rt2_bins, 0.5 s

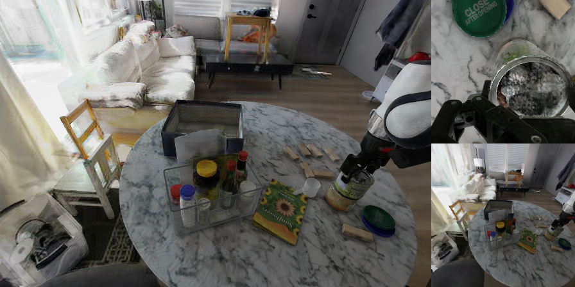R 432 -185 113, -2 0 -100, 35 94 0, 84. Camera 374 431 566, 59 -51 -62, -62 -78 5

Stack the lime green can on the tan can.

0 128 128 126 128 128 128 125
